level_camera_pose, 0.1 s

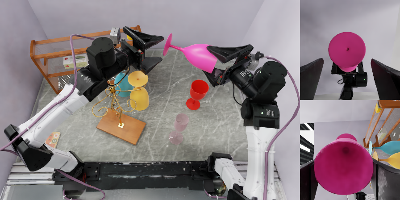R 196 481 446, -51 0 86, 0 100 0, 82. L 33 478 480, 75 1 66, 0 -100 1, 89. Camera 949, 1 86 51, 100 -2 0
R549620362449500586500600500082 L508619370575501566500400501089

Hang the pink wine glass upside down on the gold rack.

R549620361449500586500600500068 L508619370575500567500400501090
